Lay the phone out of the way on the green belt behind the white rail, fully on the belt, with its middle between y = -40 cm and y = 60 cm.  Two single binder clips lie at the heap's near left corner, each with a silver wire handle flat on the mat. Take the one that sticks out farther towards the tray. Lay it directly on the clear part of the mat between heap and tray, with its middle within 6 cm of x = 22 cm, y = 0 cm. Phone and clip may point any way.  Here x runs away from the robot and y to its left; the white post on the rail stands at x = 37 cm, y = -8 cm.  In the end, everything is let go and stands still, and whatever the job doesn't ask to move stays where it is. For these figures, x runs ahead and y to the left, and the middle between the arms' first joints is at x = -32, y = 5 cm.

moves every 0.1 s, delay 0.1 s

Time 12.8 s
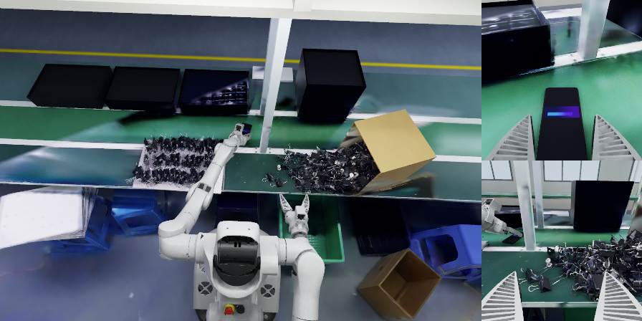C562 R569818372503536593600497498119e543763215 L508851491524564573595500468086e446782355

L501483464498506500500
L504489463497507501500
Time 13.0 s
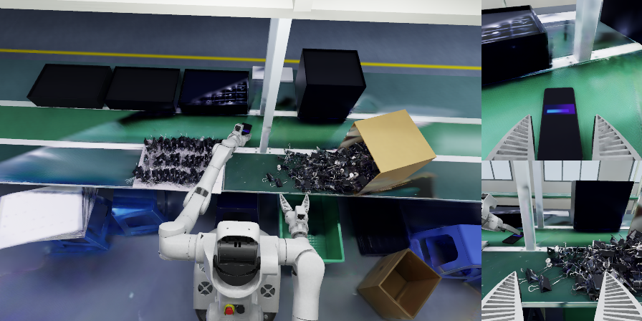C562 R569818372503536593600497498119e543763215 L508846484527565571594500465086e443786352

L505491462497508501500
L504495476498505500500
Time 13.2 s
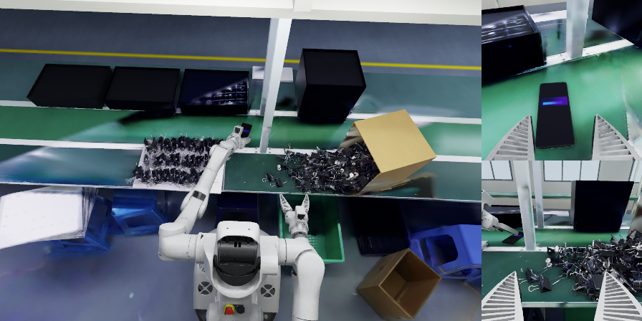C562 R569818372503536593600497498119e543763215 L509843477530566569592500460086e440789349

L503495476498505500500
L507491469498507500500
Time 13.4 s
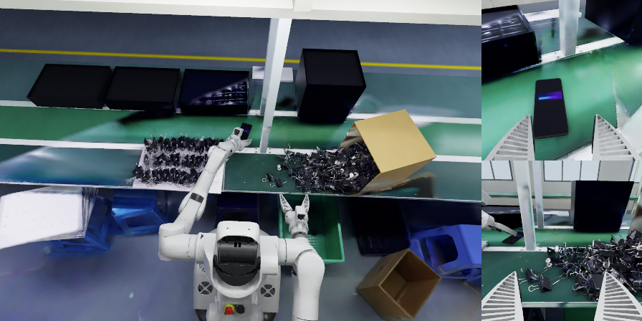C562 R569818372503536593600497498119e543763215 L509842473532567567591500458086e438790347

L508489463498508501500
L505495475498505501500
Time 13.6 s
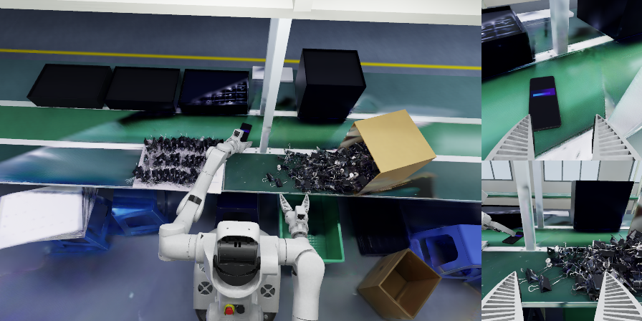C562 R569818372503536593600497498119e543763215 L510839466535568565588500453086e435791346

L509497475498506501500
L514496469498509501500
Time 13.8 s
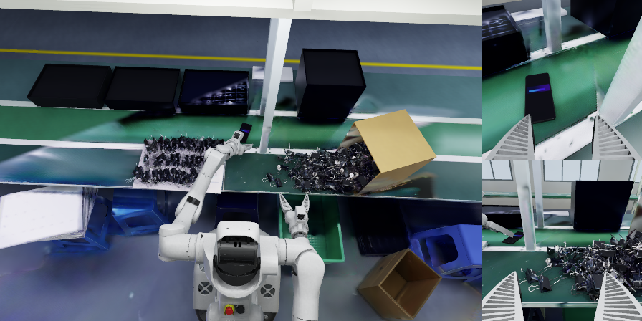C562 R569818372503536593600497498119e543763215 L511838462536569563587500450086e434792345

L516495464498511501500e481497498
L517497465498512501496e481494501
